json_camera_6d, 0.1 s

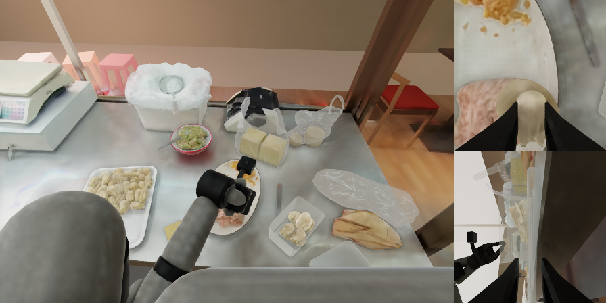R 348 362 591, -41 -64 65, 0 71 70, 21. L 39 140 667, 25 27 93, 88 33 -34, 23. Base. Camera 681, 0 -71 -71
{"right": {"position": [0.348, 0.362, 0.591], "rotation": [0.911, -0.291, 0.293, 0.000, 0.709, 0.705], "gripper": 0.021}, "left": {"position": [0.039, 0.140, 0.667], "rotation": [0.402, -0.902, 0.158, 0.880, 0.333, -0.339], "gripper": 0.023}, "base": [0.000, 0.000, 0.000]}

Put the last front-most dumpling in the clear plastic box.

{"right": {"position": [0.347, 0.363, 0.591], "rotation": [0.911, -0.292, 0.293, 0.000, 0.708, 0.706], "gripper": 0.022}, "left": {"position": [0.064, 0.141, 0.662], "rotation": [0.445, -0.883, 0.151, 0.857, 0.371, -0.358], "gripper": 0.022}, "base": [0.000, 0.000, 0.000]}
